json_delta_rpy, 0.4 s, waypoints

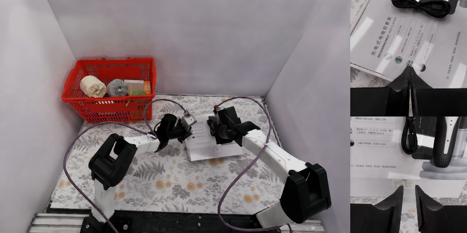R 357 -178 124, 55 7 -83, 19 -98 5, 19. L 414 -45 81, 46 -79 -39, -87 -50 -2, 0. Camera -86 41 858, 62 -1 -79, 2 -100 2

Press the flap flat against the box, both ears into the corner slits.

{"right": {"position": {"x": -54.3, "y": 34.2, "z": -26.0}, "rotation": {"roll": 7.3, "pitch": -20.3, "yaw": -2.9}, "grip": 0.00}, "left": {"position": {"x": -5.0, "y": 2.0, "z": -7.1}, "rotation": {"roll": 1.0, "pitch": 1.5, "yaw": -0.4}}}
